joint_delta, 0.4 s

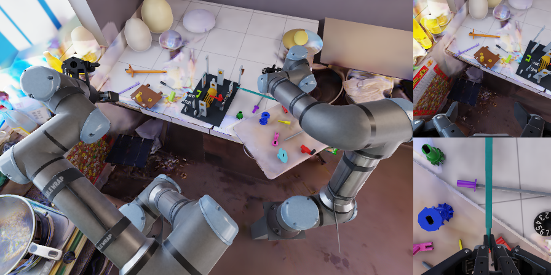R joints -83 -109 -101 -60 89 -56, 592 -375 109, 0 -1 -100, 89 -46 1, 7. L joints -44 -53 -109 -85 70 41, 376 378 441, 50 3 -86, 2 -100 -2, 88. Camera -122 18 1068, 47 0 -89, -4 -100 -2

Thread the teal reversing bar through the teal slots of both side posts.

R508495506498500507493
